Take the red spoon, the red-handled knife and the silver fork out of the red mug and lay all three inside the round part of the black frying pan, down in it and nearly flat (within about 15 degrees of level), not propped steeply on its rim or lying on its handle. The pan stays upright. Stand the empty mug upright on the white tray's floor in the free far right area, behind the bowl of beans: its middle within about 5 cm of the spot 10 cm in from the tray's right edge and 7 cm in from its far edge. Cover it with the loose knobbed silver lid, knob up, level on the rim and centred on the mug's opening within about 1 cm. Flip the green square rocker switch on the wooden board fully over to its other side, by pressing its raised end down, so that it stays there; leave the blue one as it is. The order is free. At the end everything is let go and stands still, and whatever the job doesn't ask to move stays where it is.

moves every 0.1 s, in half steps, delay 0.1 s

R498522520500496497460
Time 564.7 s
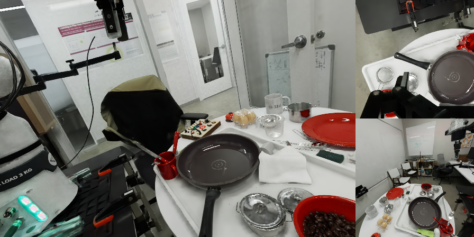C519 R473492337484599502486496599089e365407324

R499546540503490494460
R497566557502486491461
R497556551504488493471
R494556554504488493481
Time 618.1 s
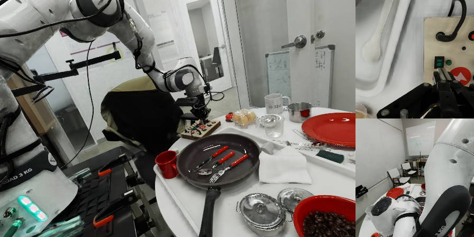C519 R505598465503600502429501570000e441460396

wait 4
R496468496499502499540
R488436489497504497540
R460406464493506496537
R428390437490508496527
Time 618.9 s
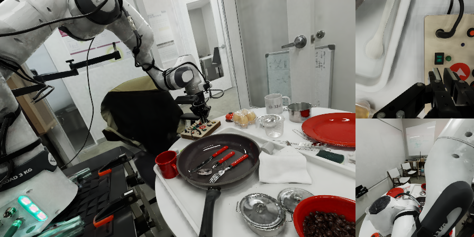C519 R506594465504600502430502571017e439457395

R410404421490508496518
R403422414490508496509
R413444418493508496500
R418462420494508495500
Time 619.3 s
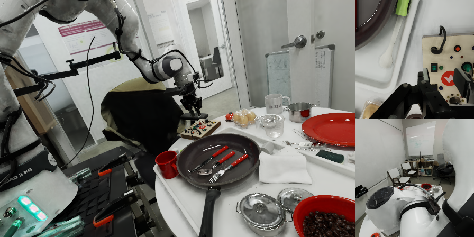C519 R494580456506600495433508574040e431441392

R423474422497506494500
R421480423497506494500
R420484424498506493500
R420486427498506493500
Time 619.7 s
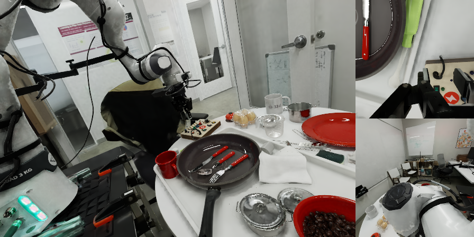C519 R484577445507599490436512576040e423431389

R419488429498506493500
R441490449500504494500
R442490450501504496500
R442492447501504493500
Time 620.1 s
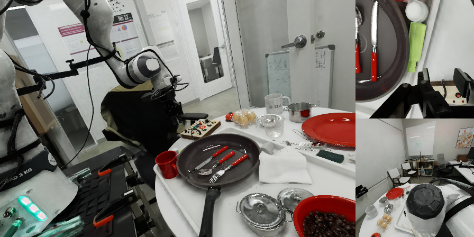C519 R474577437509599486439516577040e418426387

R435492441501504493500
R426492436500504494500
R421492436500506494500
R422490437500506494500
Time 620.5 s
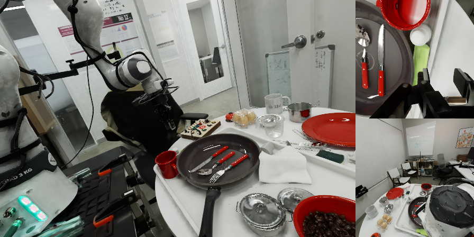C519 R464577426511598482442521579040e412422384

R425496437501506493500
R431502440503506494500
R439506445501504496500
R456504460
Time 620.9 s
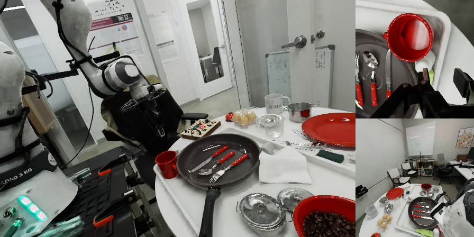C519 R455578418513597479445525580040e407419382

R476514476504502498500
R491520489506502497500
R500526494506502497500
R504530498
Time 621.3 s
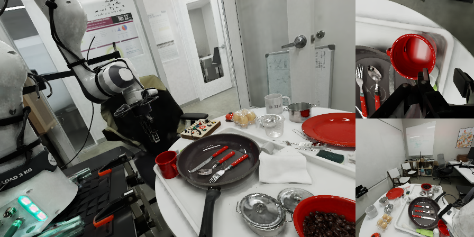C519 R450580412512597477447526580040e405418382

R506532500
R507532501
R506532503
R506532503503500497500
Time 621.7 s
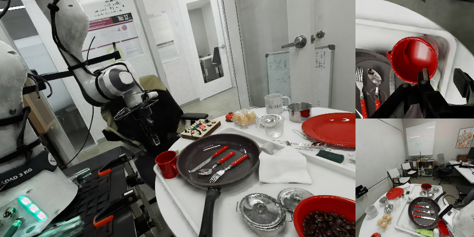C519 R450583411513596477447526581040e405420384

R506532503
R505526507
R505520513
R505516515
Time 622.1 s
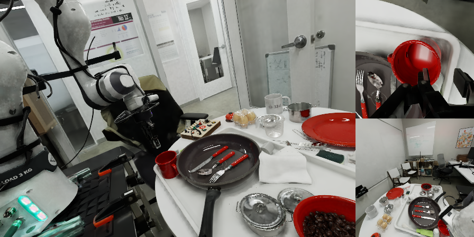C519 R450585409513596476448528581040e405422386

R505514515506500500500
R504512517506500500500
R504512517506500500500
R505512513
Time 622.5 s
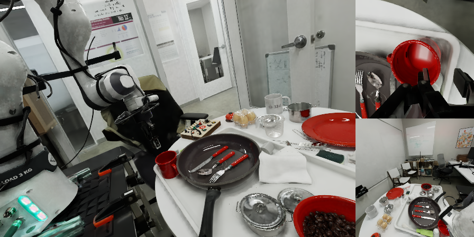C519 R450585410514596477447527581040e405422387

R506510508
R506508505
R503504503
hold
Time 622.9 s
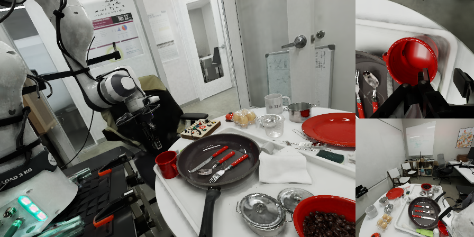C519 R451587411514597478448526581040e406423388

hold
hold
hold
hold
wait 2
